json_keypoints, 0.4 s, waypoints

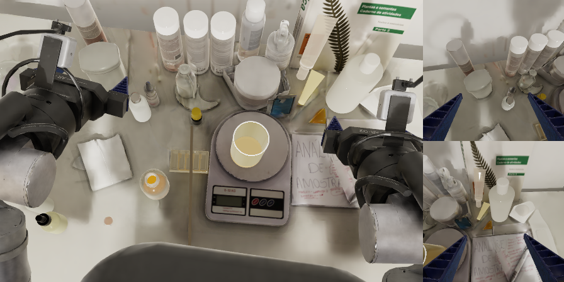R 412 -233 206, 76 3 -65, 3 -100 -1, 92. L 436 226 227, 79 -11 -60, -15 -99 -1, 103. Camera 143 -11 889, 29 4 -96, 13 -99 0
{"right": {"points": [321.8, -236.9, 285.1, 410.6, -177.2, 207.0, 414.2, -289.4, 206.0]}, "left": {"points": [341.0, 239.3, 299.0, 427.1, 164.8, 226.6, 445.3, 286.9, 227.8]}}

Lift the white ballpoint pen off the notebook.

{"right": {"points": [302.4, -231.6, 261.3, 386.0, -207.0, 169.2, 366.0, -286.2, 166.1]}}
